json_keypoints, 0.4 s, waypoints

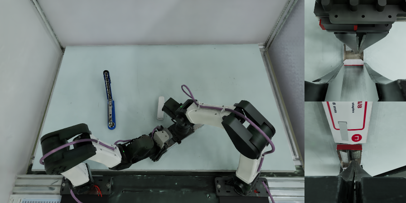R 182 -38 21, -4 10 -99, -81 -58 -2, 0. L 164 -1 21, 50 -69 -52, -81 -59 0, 35. Camera -170 3 961, 51 4 -86, 2 -100 -4
{"right": {"points": [187.5, -50.3, 139.8, 190.3, -32.2, 20.8, 174.1, -43.9, 20.3]}, "left": {"points": [104.3, 81.9, 84.2, 142.2, -16.8, 21.1, 186.6, 15.4, 21.2]}}

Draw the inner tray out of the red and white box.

{"right": {"points": [183.7, -46.1, 137.1, 186.6, -27.6, 18.1, 170.5, -39.3, 17.6]}, "left": {"points": [104.3, 82.1, 83.9, 143.1, -15.9, 20.9, 185.6, 14.8, 21.0]}}
